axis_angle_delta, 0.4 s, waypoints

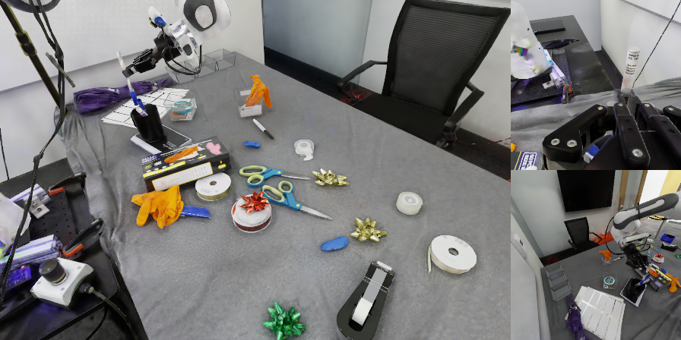R 445 206 249, -92 22 -33, 26 96 -8, 11. Camera 283 -725 590, 39 64 -66, 82 -57 -7

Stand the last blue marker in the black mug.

position: 0.0 0.1 -3.5; rotation: 0.43 -0.88 -0.20 0.2; gripper: 0.0
